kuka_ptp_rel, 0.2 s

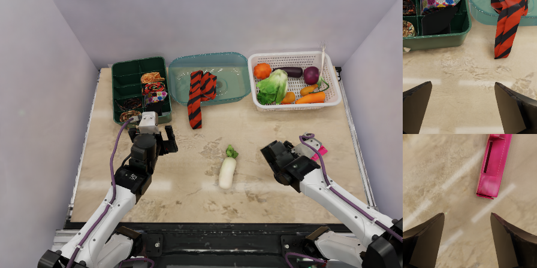R joints 32 81 51 -47 42 69, 268 -241 95, 48 -48 -73, -68 -73 3, 65. L joints -20 69 40 -1 -15 -17, 352 214 160, 87 -4 -48, 2 -99 13, 86. Camera 46 52 921, 38 2 -92, 1 -100 -2

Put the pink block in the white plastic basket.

R: PTP_REL {A1 -6.69, A2 -0.37, A3 -0.21, A4 1.22, A5 -1.89, A6 -3.04}
R: GRIP(63.9)
